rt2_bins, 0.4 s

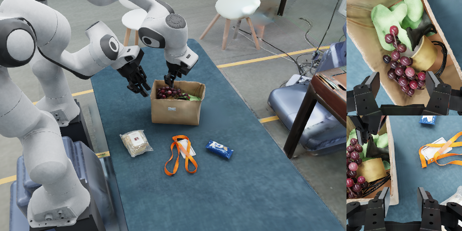R 373 47 219, 48 -23 -84, -46 -89 -2, 35. L 513 77 218, 8 24 -97, -76 -61 -21, 57. Camera 207 -906 1020, 20 68 -70, 96 -29 0

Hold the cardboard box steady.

0 129 138 125 124 125 138 149 128 128 128 128 128 128 84
